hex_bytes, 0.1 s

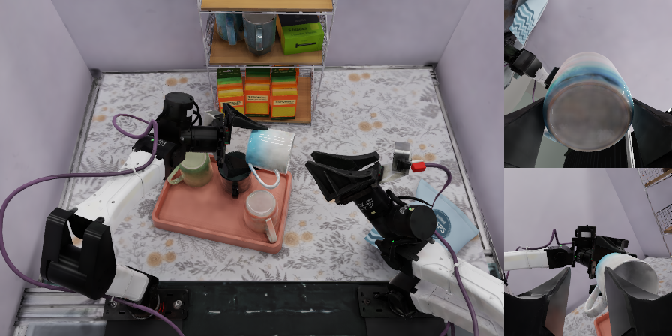R 107 623 378, -63 -55 56, 33 46 82, 36. L -3 695 457, 95 28 15, 15 -81 57, 86. Camera 975, -2 86 50, 100 3 0

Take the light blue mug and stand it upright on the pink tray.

8008008008008008009B87FA7F78097F07F47F580C
